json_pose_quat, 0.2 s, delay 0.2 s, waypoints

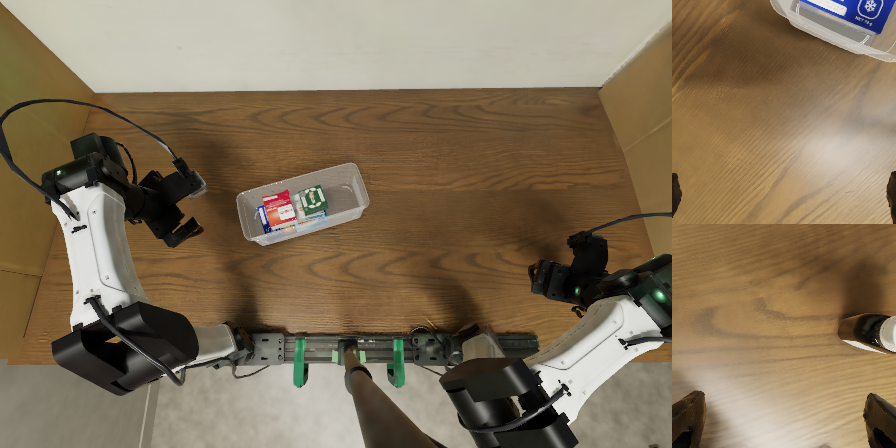R 153 -417 175, 41 -9 -91, -19 -98 1, 74. L 278 349 202, 21 -16 -96, -76 -65 -5, 94. Camera 42 19 838, 32 1 -95, 0 -100 -1
{"right": {"position": [0.153, -0.417, 0.175], "rotation": [0.026, 0.972, -0.092, 0.216], "gripper": 0.074}, "left": {"position": [0.278, 0.349, 0.202], "rotation": [0.030, 0.899, -0.418, 0.129], "gripper": 0.094}}

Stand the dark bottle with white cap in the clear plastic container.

{"right": {"position": [0.150, -0.451, 0.187], "rotation": [0.019, 0.970, -0.064, 0.234], "gripper": 0.070}, "left": {"position": [0.279, 0.349, 0.203], "rotation": [0.031, 0.899, -0.418, 0.128]}}
